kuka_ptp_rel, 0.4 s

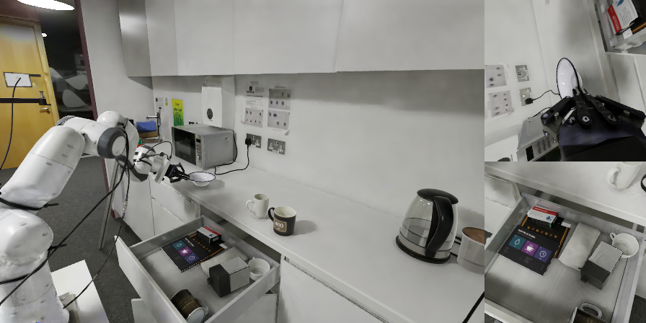R joints 21 40 22 -90 -93 121 28, 713 362 70, 81 -34 -48, -46 16 -88, 7. Camera 83 -775 578, 65 70 -30, 74 -67 2

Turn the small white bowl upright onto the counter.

PTP_REL {A1 0.40, A2 1.15, A3 -0.42, A4 0.34, A5 -0.49, A6 0.01, A7 1.06}
GRIP(0.0)
